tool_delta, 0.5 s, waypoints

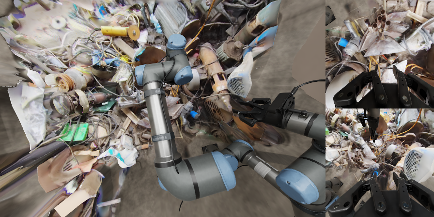R 404 476 53, -37 86 35, 68 0 73, 50. L 102 697 227, 2 97 -25, -95 10 30, 45. Camera 923, 9 99 9, 100 -9 0

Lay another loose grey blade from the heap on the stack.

R500500500500500500501 L396521455501455517501
